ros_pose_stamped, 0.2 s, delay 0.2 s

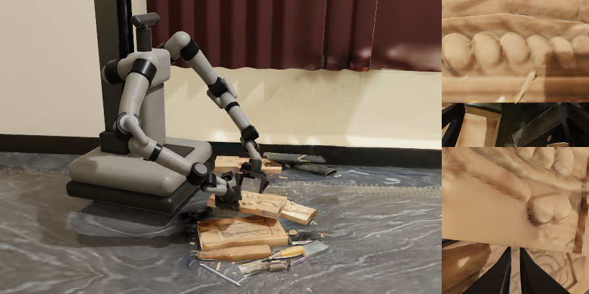R 445 -158 91, 26 54 -80, 90 16 40, 8. L 437 5 83, -1 -56 -83, -100 3 0, 89. Camera 952 -1632 905, -34 88 -34, 93 36 0
right_pose: {position: {x: 0.4448, y: -0.1576, z: 0.0906}, orientation: {x: -0.568, y: -0.760, z: -0.308, w: 0.063}}
right_gripper: {position: 0.0080}
left_pose: {position: {x: 0.4371, y: 0.0047, z: 0.0827}, orientation: {x: 0.665, y: -0.687, z: 0.206, w: 0.210}}
left_gripper: {position: 0.0893}

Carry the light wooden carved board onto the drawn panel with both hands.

right_pose: {position: {x: 0.4644, y: -0.1882, z: 0.0912}, orientation: {x: -0.583, y: -0.730, z: -0.324, w: 0.145}}
right_gripper: {position: 0.0099}
left_pose: {position: {x: 0.4226, y: -0.1090, z: 0.1092}, orientation: {x: 0.724, y: -0.599, z: 0.264, w: 0.215}}
left_gripper: {position: 0.0891}
